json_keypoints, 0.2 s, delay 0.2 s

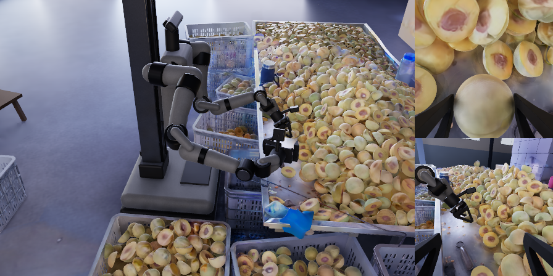R 521 -307 648, 32 95 2, 94 -32 8, 89. L 587 27 467, 64 -27 -72, -11 -96 27, 63. Base. Camera 354 -1499 1461, -9 82 -56, 99 11 0
{"right": {"points": [482.5, -420.3, 644.9, 469.3, -289.1, 643.4, 572.5, -324.2, 651.8]}, "left": {"points": [509.3, 59.6, 553.2, 582.2, -12.9, 478.6, 590.9, 66.7, 456.2]}, "base": [0.0, 0.0, 0.000]}

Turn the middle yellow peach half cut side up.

{"right": {"points": [487.4, -390.2, 635.5, 470.0, -259.4, 635.8, 574.4, -291.7, 648.5]}, "left": {"points": [503.0, 90.2, 559.0, 571.4, -3.3, 507.6, 586.0, 65.2, 466.6]}}
